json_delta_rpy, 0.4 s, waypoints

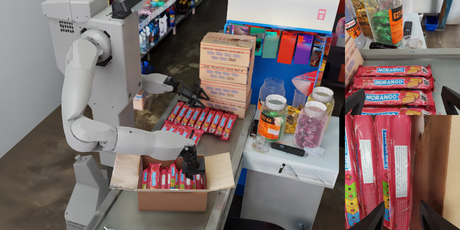R 560 -283 111, 16 26 -95, 92 30 24, 42. L 449 249 167, 93 1 -37, 1 -100 -1, 89. Camera 881 -1517 1321, -28 78 -56, 94 34 0

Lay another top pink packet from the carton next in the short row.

{"right": {"position": {"x": 1.4, "y": 5.4, "z": -37.6}, "rotation": {"roll": 0.2, "pitch": 0.5, "yaw": 0.5}}, "left": {"position": {"x": 0.0, "y": 2.0, "z": -2.0}}}
